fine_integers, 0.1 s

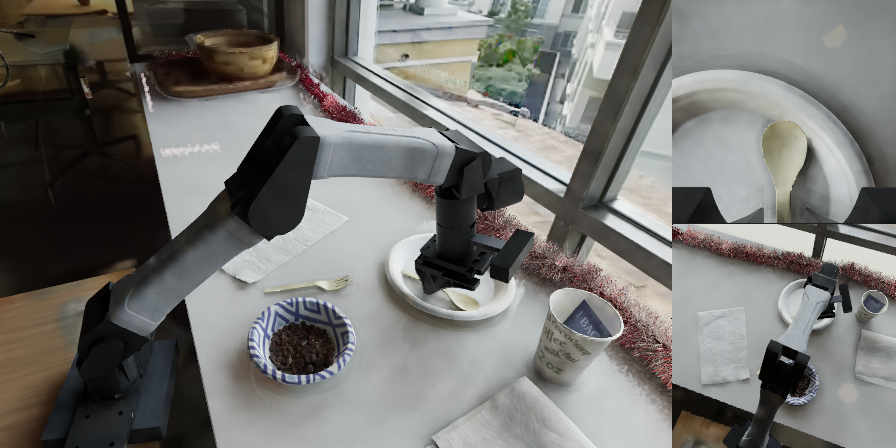R 491 112 16, 20 -6 -98, -74 -66 -11, 34. Camera 230 -385 507, 14 80 -58, 99 -15 4
49065,11231,1645,-28238,12754,-3210,3415

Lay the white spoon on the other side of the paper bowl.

49092,11322,1749,-28151,12763,-3165,2391
